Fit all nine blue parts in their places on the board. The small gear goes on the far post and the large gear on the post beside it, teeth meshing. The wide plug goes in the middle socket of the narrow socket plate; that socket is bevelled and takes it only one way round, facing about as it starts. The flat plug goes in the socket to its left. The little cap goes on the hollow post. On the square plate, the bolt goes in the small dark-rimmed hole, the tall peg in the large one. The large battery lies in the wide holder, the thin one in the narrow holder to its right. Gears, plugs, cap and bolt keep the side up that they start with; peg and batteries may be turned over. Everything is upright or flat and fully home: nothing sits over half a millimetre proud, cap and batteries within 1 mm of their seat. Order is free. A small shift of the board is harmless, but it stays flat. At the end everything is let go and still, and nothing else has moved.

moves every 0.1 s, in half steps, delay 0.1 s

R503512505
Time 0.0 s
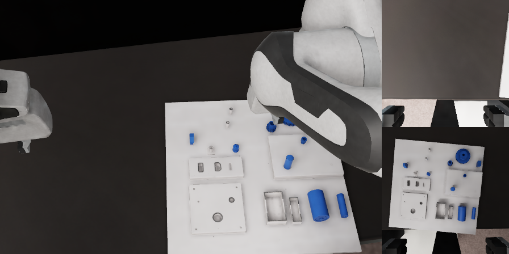C556 R553668369499600497599501515079e570579258 L429665350500600498599500516079e446579237

R504524509
R507544519
R510554523500502500500
R512564526502504499500
R512568526
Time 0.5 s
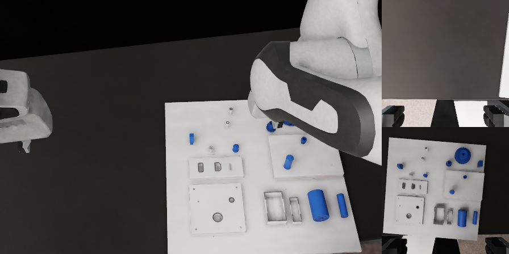C556 R554677372499600497599501514078e568576266 L429665350500600498599500516079e446579237

R507554521
R507554519500504500500
R509558521
R510572523502504501500
R508574523502504499500
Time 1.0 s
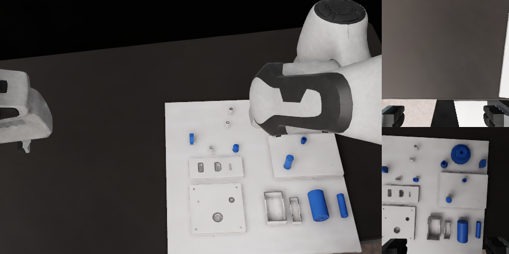C556 R556695378499600498599501511078e566573285 L429665350500600498599500516079e446579237

R507570519
R506570516502504499500
R504568516
R503562511502504501500
R502548509
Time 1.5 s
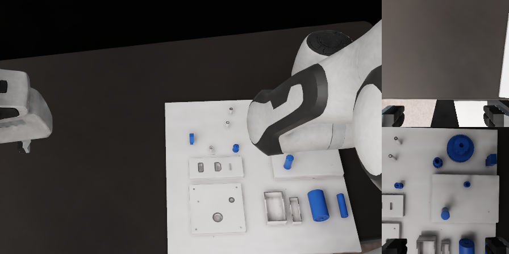C556 R558711381500600500600500507078e564574304 L429665350500600498599500516079e446579237

R502530507
R501524504
R501522502
R501526502
R499522504
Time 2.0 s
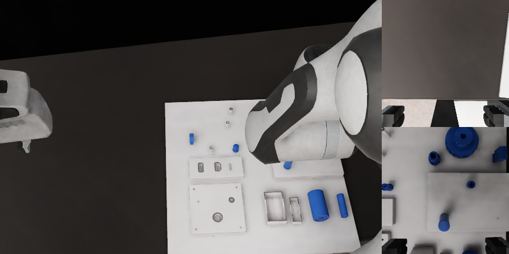C556 R558719382500600500600500507078e563577314 L429665350500600498599500516079e446579237

R499516504
R499510502
R499512502
R499514502500502500500
R499516502
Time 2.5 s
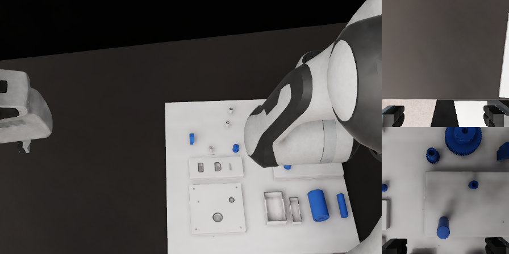C556 R558722382500600500600500506078e562578318 L429665350500600498599500516079e446579237

R498512501
R498504501
hold
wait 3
R498506501500500500495
R497510503500500500495
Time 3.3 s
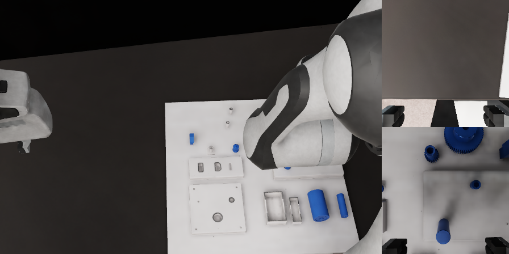C556 R558724382500600500600500506075e562579321 L429665350500600498599500516079e446579237

R497518505500502500490
R496522507500502500490
R497516505500500500495
R498512501500500500490
R500512500500500500490
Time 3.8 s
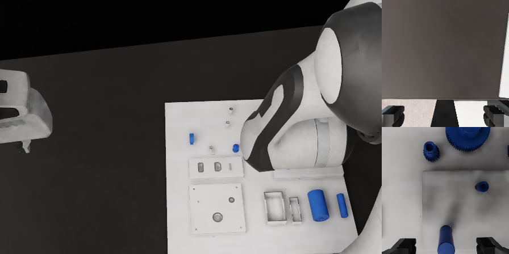C556 R557727383500600500600500505054e561582325 L429665350500600498599500516079e446579237

R500516500500500500490
R499516502500500500491
R499512502500500500490
R502510501502500501495
R502510501
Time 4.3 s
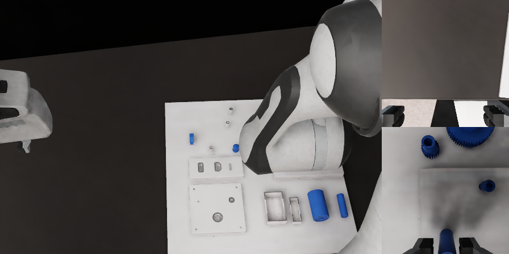C556 R557731383500600500600500505035e561583328 L429665350500600498599500516079e446579237

R502508501500500500491
R500502500500500500490
R500500500500500500490
R500500500500500500492
R500500500500500500493
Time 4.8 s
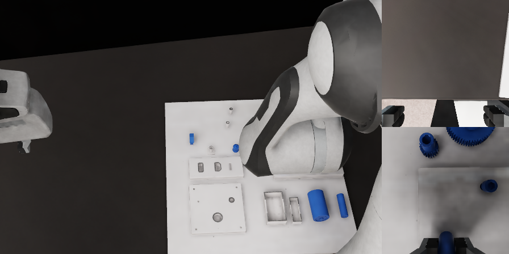C556 R557731383500600500600500505015e561584329 L429665350500600498599500516079e446579237

R500500500500500500495
R500500500500500500495
R500500500500500500505
hold
hold
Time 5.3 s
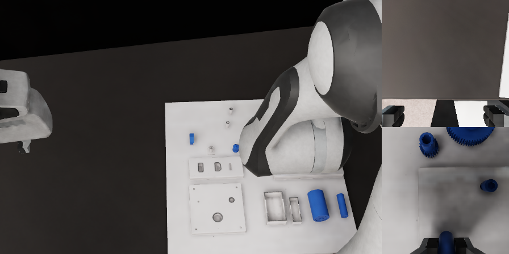C556 R557731383500600500600500505015e561583328 L429665350500600498599500516079e446579237

hold
R500494500
R500486500
R501468498
R501456498
R483454485
R468460473
R449480459
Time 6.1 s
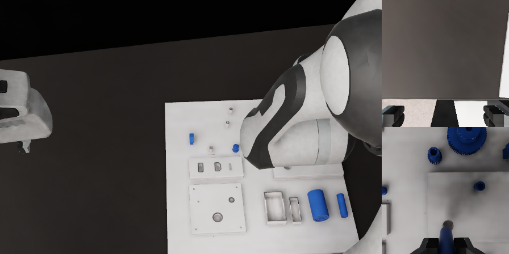C556 R554722381500600500600500505015e561579319 L429665350500600498599500516079e446579237

R446492454
R451500458
R450498462
R449498459
R447500457
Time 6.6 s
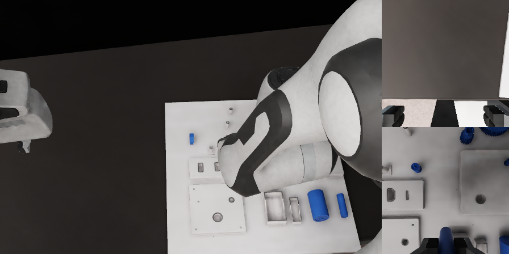C556 R540721371500600500600500505015e558576311 L429665350500600498599500516079e446579237

R447500457
R447498459
R447500459
R452504462
R461508469
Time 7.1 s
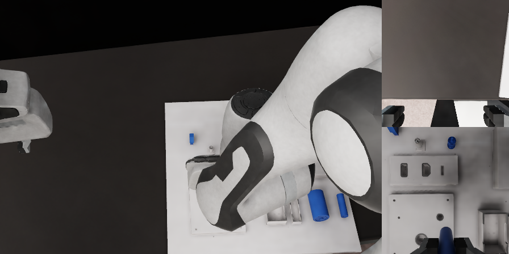C556 R528721361500600500600500505015e555576308 L429665350500600498599500516079e446579237

R466508474
R478508482
R485512488
R490516491
R486518490
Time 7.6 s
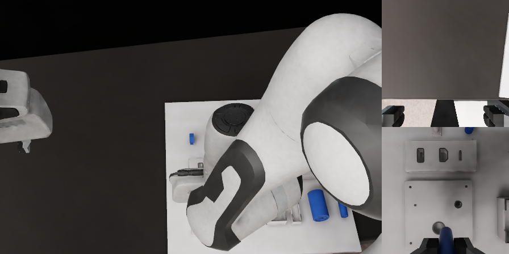C556 R521724355500600500600500505015e552576309 L429665350500600498599500516079e446579237

R489512495
R491510495
R496512499
R498516499
R501516502
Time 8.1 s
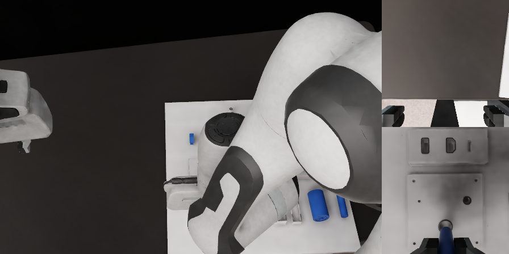C556 R519727354500600500600500505015e550578313 L429665350500600498599500516079e446579237

R499510502
hold
hold
hold
hold
hold
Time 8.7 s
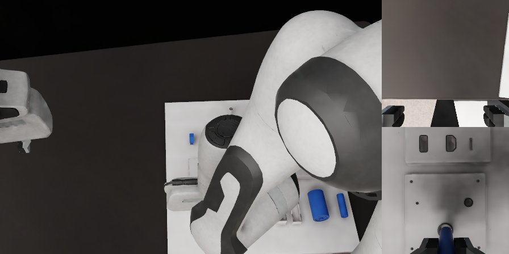C556 R519728354500600500600500505015e549579315 L429665350500600498599500516079e446579237

R498502501
R498504501
R499506502
R500506500
R500504500
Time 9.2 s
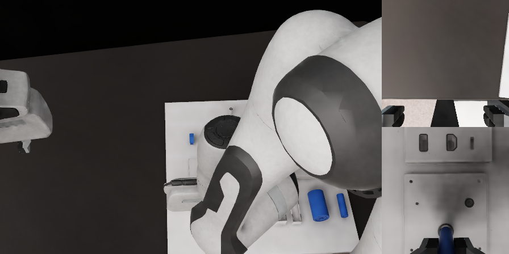C556 R519729354500600500600500505015e548579316 L429665350500600498599500516079e446579237

R498504499
R499506502
R499506502
hold
hold
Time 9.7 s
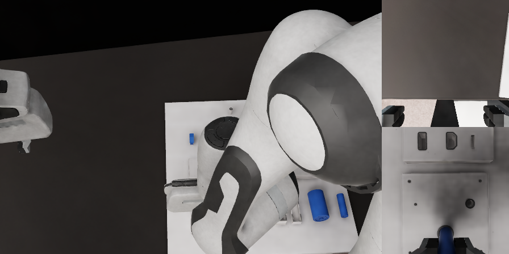C556 R519730354500600500600500505015e548580317 L429665350500600498599500516079e446579237

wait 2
R500502500
R500504500
R500508500
R500508500
R500506500
R500504500
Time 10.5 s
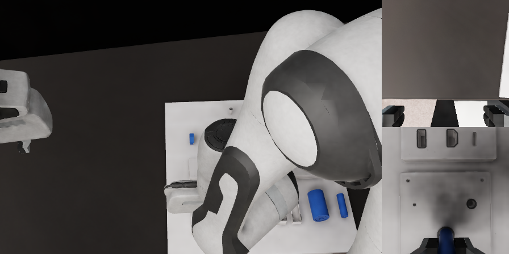C556 R519731354500600500600500505015e547581318 L429665350500600498599500516079e446579237

hold
hold
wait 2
R500500500499500502514
R500500500499500502508
R500500500500500500510
